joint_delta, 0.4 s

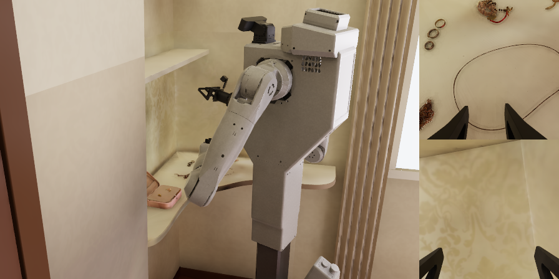R joints 11 -13 5 130 -25 -12 -4, 537 -172 420, 94 21 26, 27 -94 -20, 90. L joints 10 37 -56 -115 21 43 0, 406 -48 76, 44 -58 -69, -85 -52 -11, 35. Camera -704 1462 891, 56 -76 -34, -81 -59 0

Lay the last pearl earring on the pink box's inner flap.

R500500500500500500500499 L623379393599452515588501
